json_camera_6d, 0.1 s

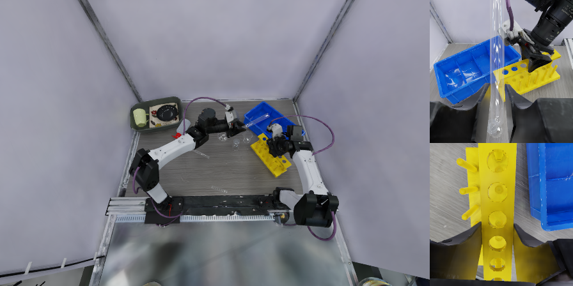R 319 36 917, -24 -6 97, 85 -49 18, 39. L 136 -77 802, 98 -14 14, 18 91 -38, 18. Camera 966, -3 -50 -87
{"right": {"position": [0.319, 0.036, 0.917], "rotation": [-0.464, -0.870, -0.168, 0.853, -0.490, 0.179], "gripper": 0.039}, "left": {"position": [0.136, -0.077, 0.802], "rotation": [0.074, -0.401, -0.913, 0.180, 0.906, -0.383], "gripper": 0.018}}

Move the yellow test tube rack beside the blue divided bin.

{"right": {"position": [0.324, 0.039, 0.946], "rotation": [-0.490, -0.849, -0.197, 0.817, -0.526, 0.236], "gripper": 0.000}, "left": {"position": [0.152, -0.086, 0.794], "rotation": [0.024, -0.378, -0.925, 0.204, 0.908, -0.366], "gripper": 0.000}}
